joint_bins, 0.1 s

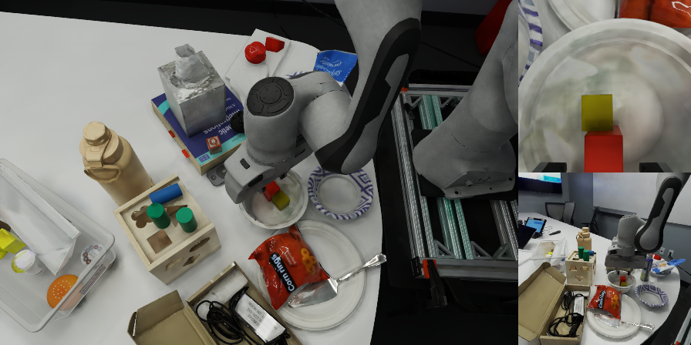R joints -11 20 18 -151 -24 166 -55, 397 84 81, -4 0 -100, 77 64 -3, 43. Camera 410 420 777, 2 -45 -89, -100 -5 1

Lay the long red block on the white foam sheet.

128 128 128 128 128 128 128 142
